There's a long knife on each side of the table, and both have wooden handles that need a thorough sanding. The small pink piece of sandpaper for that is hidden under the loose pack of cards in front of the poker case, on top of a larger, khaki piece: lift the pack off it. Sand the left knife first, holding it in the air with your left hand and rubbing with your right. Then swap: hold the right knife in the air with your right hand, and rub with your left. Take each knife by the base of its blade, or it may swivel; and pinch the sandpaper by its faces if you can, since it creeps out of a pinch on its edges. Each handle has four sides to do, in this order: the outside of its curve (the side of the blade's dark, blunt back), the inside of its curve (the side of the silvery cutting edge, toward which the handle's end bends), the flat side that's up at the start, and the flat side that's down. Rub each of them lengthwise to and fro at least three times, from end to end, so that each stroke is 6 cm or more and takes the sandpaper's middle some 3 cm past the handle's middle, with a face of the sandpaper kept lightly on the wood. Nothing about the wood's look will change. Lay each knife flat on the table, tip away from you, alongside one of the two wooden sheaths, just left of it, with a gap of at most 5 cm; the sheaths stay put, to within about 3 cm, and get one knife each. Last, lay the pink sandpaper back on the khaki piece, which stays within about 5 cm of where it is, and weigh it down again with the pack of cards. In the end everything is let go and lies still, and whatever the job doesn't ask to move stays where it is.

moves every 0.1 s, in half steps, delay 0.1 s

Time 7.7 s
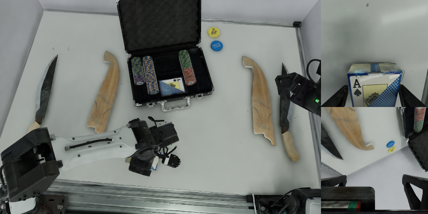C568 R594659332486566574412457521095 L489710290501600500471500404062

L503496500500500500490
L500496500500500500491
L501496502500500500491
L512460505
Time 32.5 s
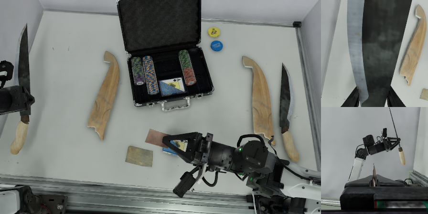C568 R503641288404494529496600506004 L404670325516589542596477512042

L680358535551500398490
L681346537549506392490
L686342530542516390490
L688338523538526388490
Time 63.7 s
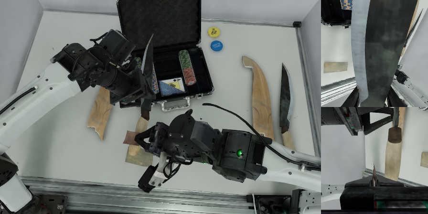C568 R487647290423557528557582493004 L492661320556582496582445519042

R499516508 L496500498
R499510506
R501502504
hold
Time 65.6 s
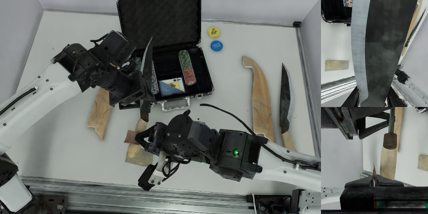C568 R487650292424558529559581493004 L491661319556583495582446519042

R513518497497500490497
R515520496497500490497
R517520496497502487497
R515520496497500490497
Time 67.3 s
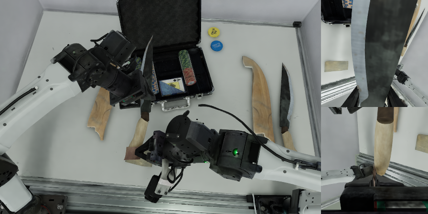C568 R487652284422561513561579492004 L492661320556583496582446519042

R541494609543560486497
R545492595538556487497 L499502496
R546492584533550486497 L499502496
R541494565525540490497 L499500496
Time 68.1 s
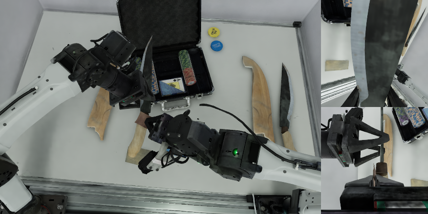C568 R492650301435557550562578491004 L491661319555583495582446519042

R468528386453440503497
R480526392456444500497 L503498503
R490524400459450498497 L503498503
R498522416468460496497 L501498504
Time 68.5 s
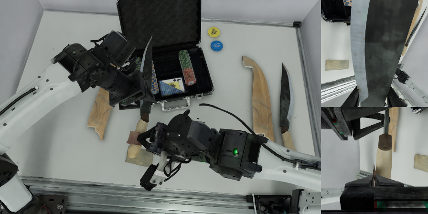C568 R487652289424561522561579492004 L491661319555583494582446519042

R504520432472468495497 L501500504
R514512499498504491497 L503498503
R524506561524534488497
R533500590535550486497
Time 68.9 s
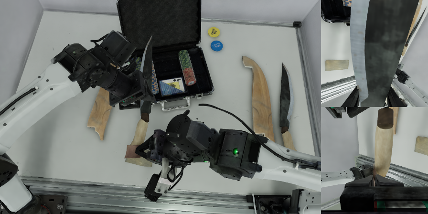C568 R487653285423562515561579492004 L492661320556583495582446519042

R540494602540558485497
R544492591535554486497 L496502495
R544490581534550488497 L495502494
R540492561525540490497 L495502494
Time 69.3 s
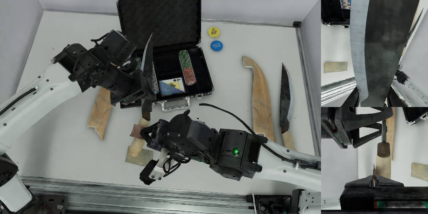C568 R491651298432559543562578491004 L492660320556582496582445518042

R534494547519532489497 L496502495
R506510485493496495497 L496502495
R477524428472462500497
R468530399457446502497
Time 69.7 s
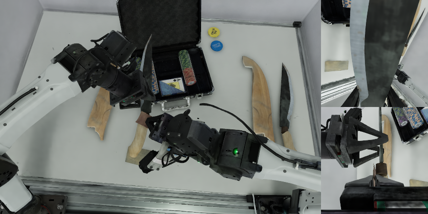C568 R493650301436558550563577491004 L492661319555583495582446519042

R470532382452440501497
R483530389455446499497
R493528397458452496497
R500524415465462495497
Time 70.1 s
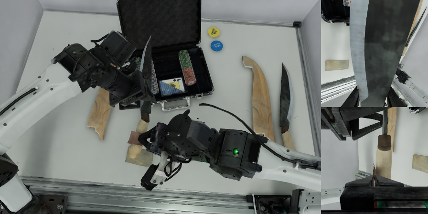C568 R488653289425562523562578492004 L491661319555583495582446519042

R505522428471468493497
R515514496498502491497
R524506558522534489497
R531500588535550486497
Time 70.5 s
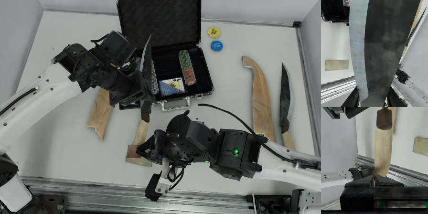C568 R488653285424563515562578492004 L492661319556583495582446519042

R539494600541558487497
R541492591537552488497 L497502497
R542490579532548489497 L496502495
R538492559525538490497 L496502495
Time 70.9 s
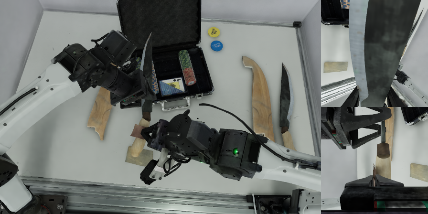C568 R491652298433560543563577491004 L492661320556582496582445518042

R534494544519532489497 L496502495
R506510485493496495497 L496502495
R478526430470464499497
R470532398457448502497
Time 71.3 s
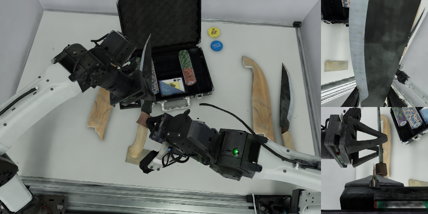C568 R493651301436558550563577491004 L492661319556583495582446519042

R473534382452440501497
R485532388453446497497 L501498504
R494530396456452494497 L501498504
R501526413464462494497 L503498503
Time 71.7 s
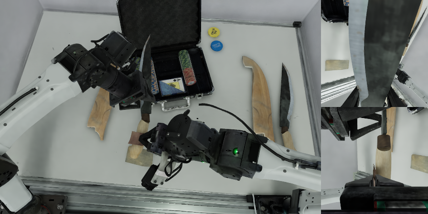C568 R488653289425563523563578492004 L491661319555583495582447519042

R505522428471470493497 L503498503
R518512503500506490497 L501498504
R526502572528540487497 L501498504
R538492606543560486497 L501498504
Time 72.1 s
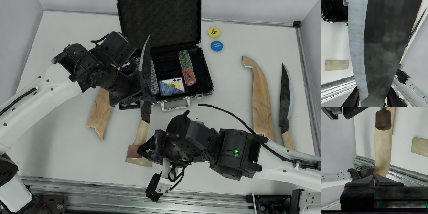C568 R488654286425564516563577491004 L492661320556583495582446519042

R547484619550568485497
R550482604544562487497 L498502494
R549482584537552488497 L498500494
R514476543520526502497 L496500493
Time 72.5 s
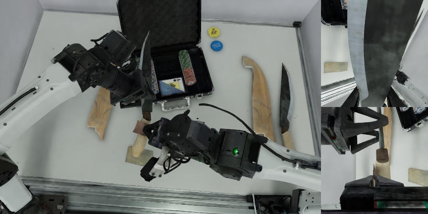C568 R493652301436560549564576491004 L492661320556583496582445519042

R481468505506502516497 L498500494
R472472492500492518497
R475476489500492516497
R482484491499494511497 L503498503
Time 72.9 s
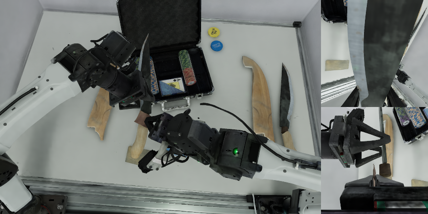C568 R492649302435555552561579492004 L491661319555583494582447520042

R488490492498496507497 L503498503
R491492492499496506497 L503498503
R492492494 L503498503
R492492494 L503498503
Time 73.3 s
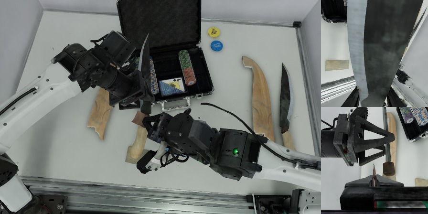C568 R491648302434554552559580492004 L491661319555583494582447520042

R496494495 L503498503
R497496497 L503498503
L503498503
L503498503
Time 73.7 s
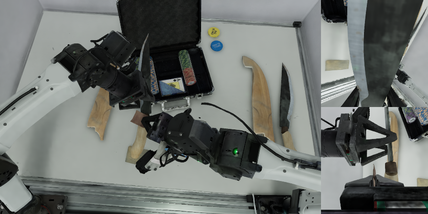C568 R491648302433553551559581493004 L491661319555583495582446520042

L503498503
hold
hold
hold
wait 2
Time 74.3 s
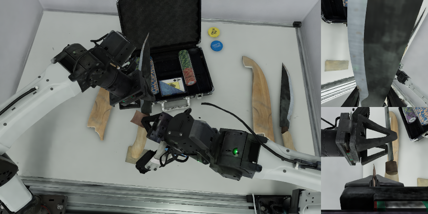C568 R491648302433553551559581493004 L492661320556583495582446519042

R510488458484478506497 L518478503504504489490
R518478418468458511497 L535458508505508478490
R539466413442486509497 L551458505502514462490
R560452425422524503497 L562462500498522450490
R566460445405566495497 L564478496495526444490
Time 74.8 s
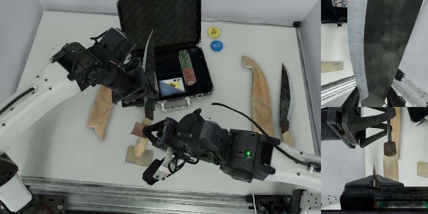C568 R494644293427558536555581482004 L497656320565576494575436515042

R568474457397592492497 L560490494491528442490
R566512458396608487497 L555494494490528444490
R567548468395618480497 L556486495493530441490
R567562478403628479497 L559484496494530440490
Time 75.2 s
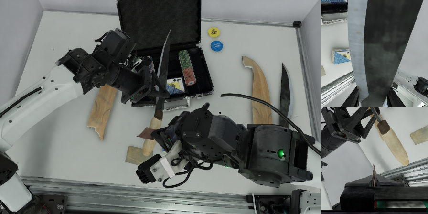C568 R499634287438571533533562429004 L504655320580558484560420510042

R568554485411636483497 L557492494491530442490
R567540486423640488497 L555502494488528445490
R567534486433644491497 L551510496488528448490
R565534485442644499497 L547522497489526452490
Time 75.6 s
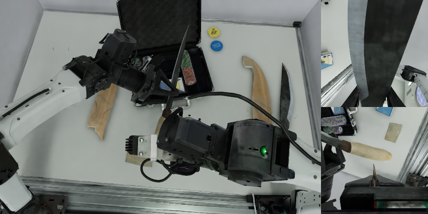C568 R503638285459586532480526405004 L511652319590535475538408505042

R565536485447646505497 L543528496490526456490
R565542485456646513497 L536540491488524463490
R558542488463646521497 L531550484486524467490
R549552493468644518497 L524568482481520480490
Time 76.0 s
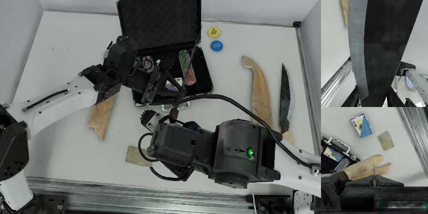C568 R508643283474592531424500435004 L516655319593517467521402507042

R549558496470644514497 L520580483477518491490
R541558505476636512497 L514576486480512498490
R535572510479628507497 L509568485486510499490
R528600521484610503497 L504564486490506500490
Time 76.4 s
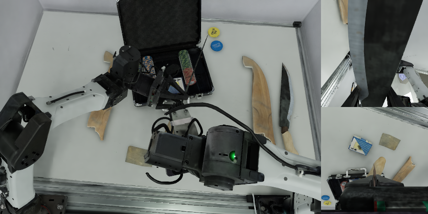C568 R511651282484594529401485494004 L518662319592511461517402514042

R515618527488594505497 L503564487493506501490
R502606534495566504497 L502566490493504504490
R490578535501540504497 L502566490492504506490
R486538527504520505497 L502562490491502508490
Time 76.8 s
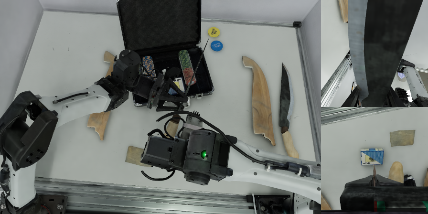C568 R513666285493596528406485531004 L518664318591509460516402514042

R493524516503510497497 L501554492492502506490
R506520511502506493497 L501552492492502506490
R514520507501504489497 L502552490492502506490
R518518506500504487497 L502550490492502506490
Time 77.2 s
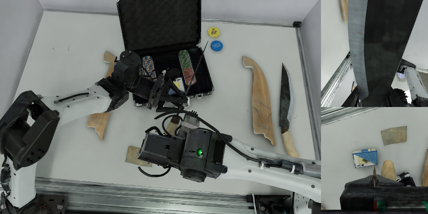C568 R509667286489595529408479534004 L518665318591509460516402514042

R521516506501502486497 L501550492492502506490
R519516505501502486497 L501548492492502506490
R519512505501502489497 L501534494494502505490
R517506504502502490497 L500512497
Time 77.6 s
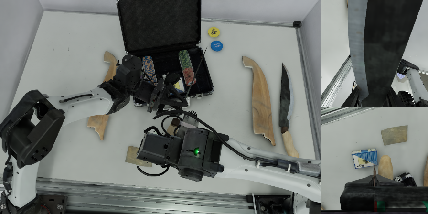C568 R510669286492595529408482534004 L518672317591511459519404518042

R513502503502500493497 L500492500
R507500502 L500486500
L500486500
L500488500
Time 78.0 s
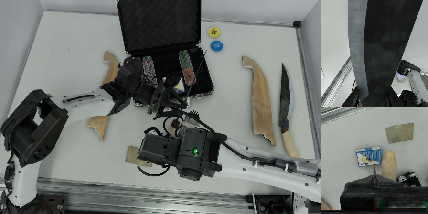C568 R512669287495595529408484535004 L518673317590511459520404518042

L500488500
L501488502
L501488502
L501488502
L501488502
L501488502
L501490502
L501490502
L501490502
L501490502
L501490502
L500492500
L500494500
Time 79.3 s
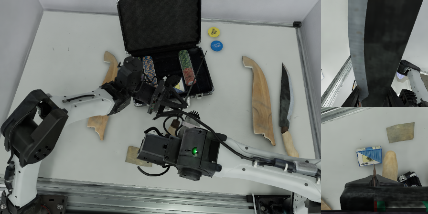C568 R512670287495595530407485535004 L519672317590510458519403518042

L500496500
L500494500
R494496502500500503497 L500494500
R488496505502500506497 L500496500
R487496503502500506497 L500496500
R484494506502500509497
R479494507503500510497
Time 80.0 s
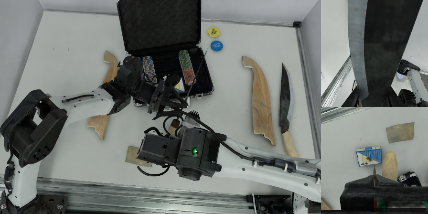C568 R511670287495595530408484535004 L519671317590510458519403517042

R479494507503500510497
R478492508505500512497
R476492509505500512497
R478492508505500512497
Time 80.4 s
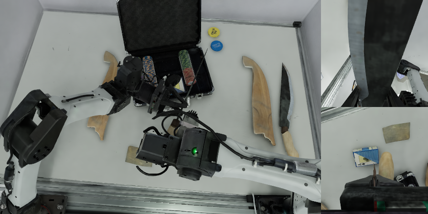C568 R509669288492595531408481535004 L519671317590510458519403517042

R476492509505500512497
R475490510505500512497
R475490510505500512497
R500500500500500500497
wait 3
R477504469479494512497
R456508438458490522497
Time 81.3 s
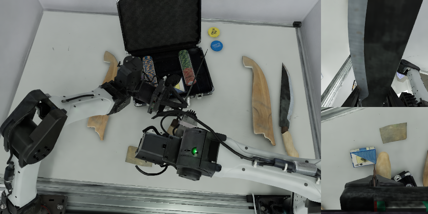C568 R509669288491595530408480535004 L518671317590510458519403517042

R451508431455488524497
R453502437459490523497
R487492506504500507497
R516482567542510491497
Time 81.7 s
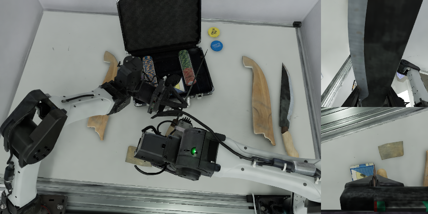C568 R505671281483598514409479535004 L518671317590510458519403517042

R532472595563514485497
R537464604570516481497
R532458595565514485497
R528456584559514487497
